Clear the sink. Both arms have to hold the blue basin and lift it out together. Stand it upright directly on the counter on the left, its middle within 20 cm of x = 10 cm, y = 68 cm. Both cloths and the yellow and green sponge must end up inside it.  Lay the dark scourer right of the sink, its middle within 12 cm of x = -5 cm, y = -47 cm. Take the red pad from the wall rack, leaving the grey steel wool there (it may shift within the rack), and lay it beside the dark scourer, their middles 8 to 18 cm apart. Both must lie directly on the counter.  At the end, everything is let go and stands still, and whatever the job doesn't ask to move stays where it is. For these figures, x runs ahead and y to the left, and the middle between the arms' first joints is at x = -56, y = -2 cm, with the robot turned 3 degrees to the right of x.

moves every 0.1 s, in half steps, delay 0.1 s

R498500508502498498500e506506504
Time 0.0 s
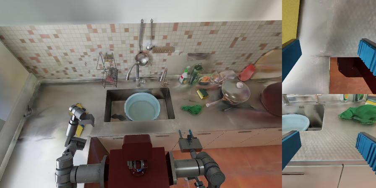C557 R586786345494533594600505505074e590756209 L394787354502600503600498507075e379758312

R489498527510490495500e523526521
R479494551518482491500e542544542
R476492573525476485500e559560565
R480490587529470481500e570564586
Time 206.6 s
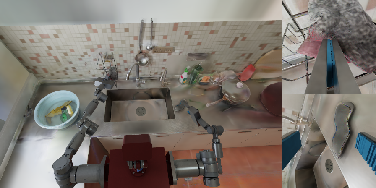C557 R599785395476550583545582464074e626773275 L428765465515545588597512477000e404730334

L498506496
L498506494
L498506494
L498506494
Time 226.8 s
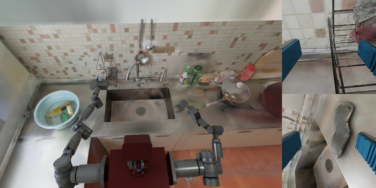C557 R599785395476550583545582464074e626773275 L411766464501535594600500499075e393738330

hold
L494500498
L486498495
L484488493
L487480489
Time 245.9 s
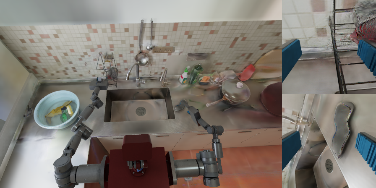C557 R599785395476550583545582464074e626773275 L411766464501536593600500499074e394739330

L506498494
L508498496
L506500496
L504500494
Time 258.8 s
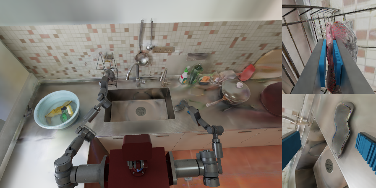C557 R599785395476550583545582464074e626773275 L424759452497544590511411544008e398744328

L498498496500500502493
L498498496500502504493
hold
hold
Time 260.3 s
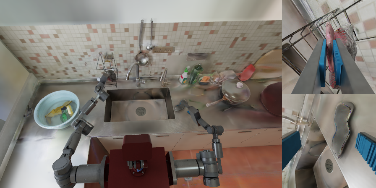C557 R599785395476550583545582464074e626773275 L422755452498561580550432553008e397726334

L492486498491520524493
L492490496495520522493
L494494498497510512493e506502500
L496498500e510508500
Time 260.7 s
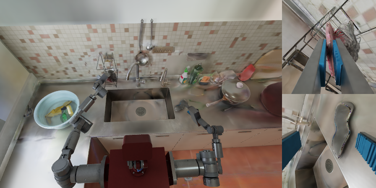C557 R599785395476550583545582464074e626773275 L419753451497564576566444550008e397720335

hold
hold
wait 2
L494498498499510512493
L486494495499518522493
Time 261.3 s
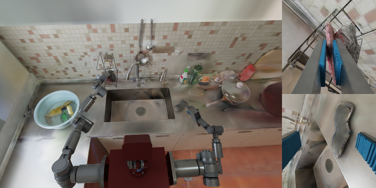C557 R599785395476550583545582464074e626773275 L420753451498565576570446547008e397721335

L482490493501518522493
L480484493503518520493
L480482491505512516493
L482482491507508512493e480526491
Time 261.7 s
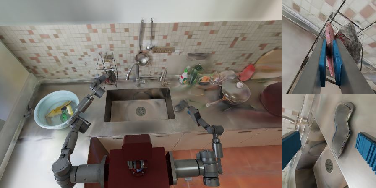C557 R599785395476550583545582464074e626773275 L416749450498562578582457536008e392722334

L486484491506508508493e488526493
L489484489506502504493
L491480488506500502493
L491478488506500500493
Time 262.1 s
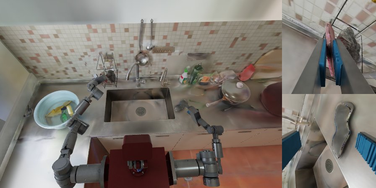C557 R599785395476550583545582464074e626773275 L413745447498558581586459532008e388726333

L493482490506500500493
L495484488506500498493
L497482484506498496493e494524492
L497480482506498498493e498524492
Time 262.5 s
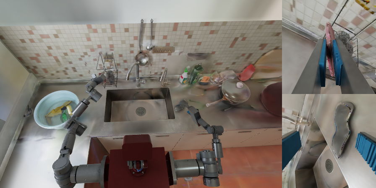C557 R599785395476550583545582464074e626773275 L412741445497554584585457531008e385728331

L499482480506498498493
L497486484504498498493
L498494492
hold
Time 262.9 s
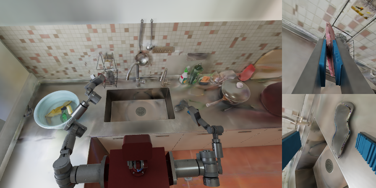C557 R599785395476550583545582464074e626773275 L412738441498552586584455530008e384732330

hold
hold
L534508500504512498493e502518494
L607524489514538497494e507556482
L650528473520552495493e511580471
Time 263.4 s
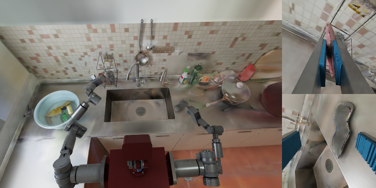C557 R599785395476550583545582464074e626773275 L422740441509547588587453517008e384736328

L618518470516540495494e511564473
L547508484508516498494e505528486
L506502496
hold
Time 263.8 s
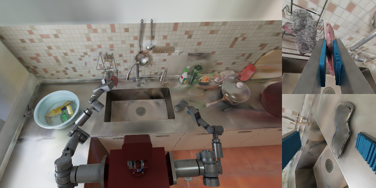C557 R599785395476550583545582464074e626773275 L438743436526540588587451497008e386745325

hold
hold
L512504499498502496493e500500500
L542520494497508486494e500508496
L577538484495514474493e500518490
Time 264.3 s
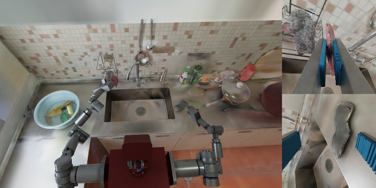C557 R599785395476550583545582464074e626773275 L442742436530538587584446494008e386747324

L608554467494518464494e501528484
L629566450488522457494e501532480
L638572433480524451494e503534480
L634568419477524447494e503536476
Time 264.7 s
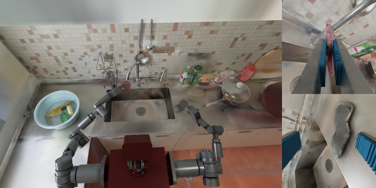C557 R599785395476550583545582464074e626773275 L468755426555532577560421489008e386752320

L625562408475524447494e501534476
L607552407472522451494e501530476
L584540416474518459494e503526478
L559528433478514469494e503520484
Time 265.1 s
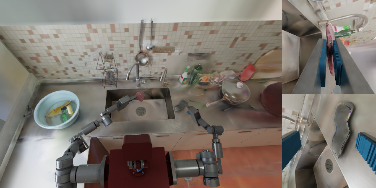C557 R599785395476550583545582464074e626773275 L492766406577521560526403500008e387758316

L534516458487508481494e500512490
L513506485494502492494e500504496
hold
hold
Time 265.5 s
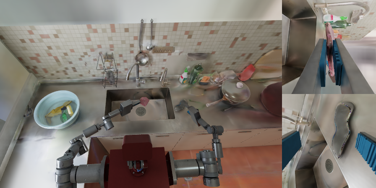C557 R599785395476550583545582464074e626773275 L497768401581518556518402506008e387761314

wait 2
R490500501e498502500
R464502506504496506500e492504502
R429502510509490512500e484510499
R397502513511486519500e476512503
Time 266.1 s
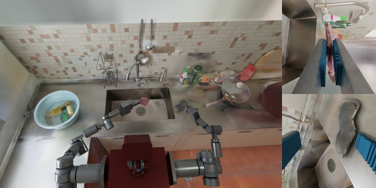C557 R592784397472545584543585469074e624774275 L497768401581518556518402506008e387761314

R371500512513486523500e470516506
R355494507515486527500e464518506
R346490498512486533500e458518506
R344480490512486537500e456518504
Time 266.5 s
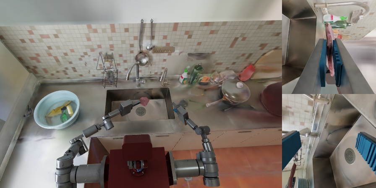C557 R562782398455529584527594482074e617778276 L497769401581518556518402506008e387761314

R347476482512488537500e454518504
R359472477512492537500e452516502
R373470472510494535500e452514500
R389472470506496532500e456512500
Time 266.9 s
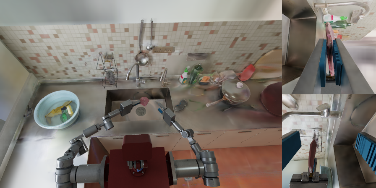C557 R531776394444507582501600492074e607781277 L497768401581518556518402506008e387761314

R409474471505498528500e462508500
R433478475501500524500e468506498
R451482480501500518500e470506497
R473490489501500510500e484504499
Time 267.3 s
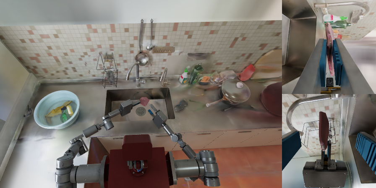C557 R516771389443495582482598494074e600783277 L497768401581518556518402506008e387761314

R490498498e494500500
hold
hold
hold
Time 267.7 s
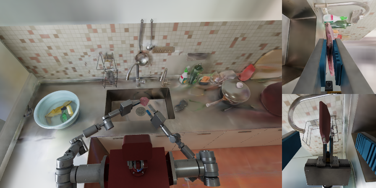C557 R514771388443494582482598494074e598783277 L497768401581518556518402506008e387761314

hold
R496496506e488502501
R481488521500498494500e469504516
R466482540501496488500e448502533
R461484554499496486500e438500545
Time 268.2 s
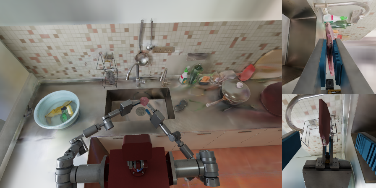C557 R511770392442497581486599494074e592783280 L497769401581518556518402506008e387761314

R463490556493498488500e432496545
R474498545491502490500e442492537
R483500527494502492500e463494524
R493500512e486498509
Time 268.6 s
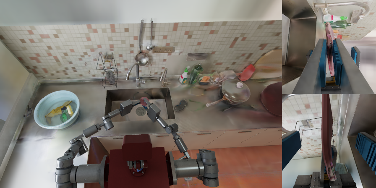C557 R505769402442506581494599489074e582783287 L497769401581518556518402506008e387761314

hold
hold
hold
hold
R502500500500500500460
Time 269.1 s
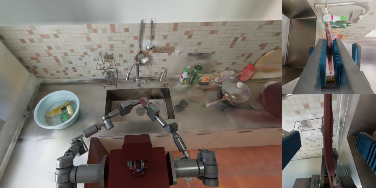C557 R505769402442506581494599489074e580782288 L497769401581518556518402506008e387761314

R500500500500500500460
R500500500500500500460
R500500500500500500462
R500502500500500500479
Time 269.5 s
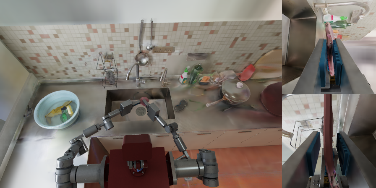C557 R505769402442506581495599489007e580782288 L497768401581517556517402505008e387761314

R500500500500500500494
R500500500500500500495
R500500500500500500495
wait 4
L500500500500500500538
L500500500500500500538
L500500500500500500520
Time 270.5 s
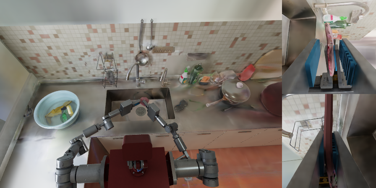C557 R505769402442506581494599489006e580782288 L497768401581517556518402505045e387761314

hold
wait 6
L490498500e492500498
L462496498498498500500e475502487
L434496497e455506474
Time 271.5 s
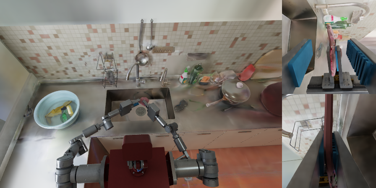C557 R505769402442506581494599489006e580782288 L493768401580518557518402506045e384761313

L422490488e446506467
L423488478e442502463
L439484475500500500500e452500468
L463490482e469500478
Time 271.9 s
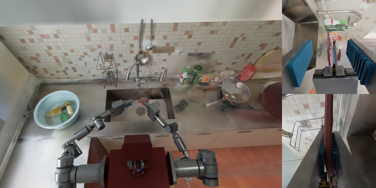C557 R505769402442506581494599489006e580782288 L478765397580518557518402506045e375761307

L486496493e488500493
hold
hold
hold
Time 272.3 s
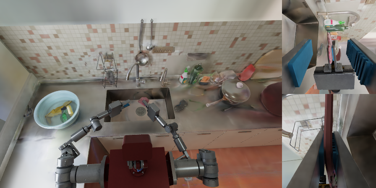C557 R505769402442506581494599489006e583783286 L476765396580518557518402506045e372761305

hold
R524514501496502498495e512502495
R590546502490508494495e543508478
R670576498483516485495e580510454
R729590481477522477495e609504435
R764582457475524471495e628490420
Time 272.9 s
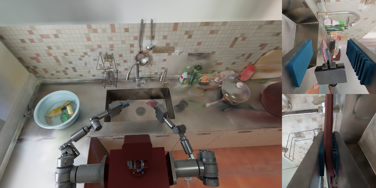C557 R537783401452521585503597477006e596782278 L476765396580518557518402506045e372761305

R766560433476520465495e634472415
R734524418478514463495e624456418
R694498418482510465495e608446429
R636486433487506471495e581450446
